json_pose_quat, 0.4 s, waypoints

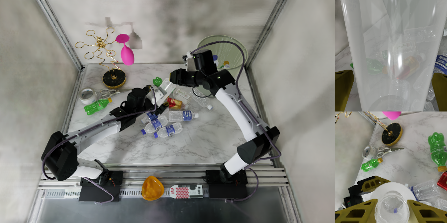R 359 -44 339, 47 66 -59, 32 -75 -58, 28. L 338 18 233, 70 -59 -40, -71 -66 -26, 84. Camera -166 -6 965, 50 -1 -87, -1 -100 1
{"right": {"position": [0.359, -0.044, 0.339], "rotation": [0.349, -0.888, -0.068, -0.292], "gripper": 0.028}, "left": {"position": [0.338, 0.018, 0.233], "rotation": [0.113, 0.736, -0.397, 0.536], "gripper": 0.084}}

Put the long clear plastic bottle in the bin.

{"right": {"position": [0.365, -0.064, 0.346], "rotation": [0.298, -0.898, -0.061, -0.317], "gripper": 0.021}, "left": {"position": [0.301, 0.053, 0.238], "rotation": [0.104, 0.750, -0.413, 0.507]}}
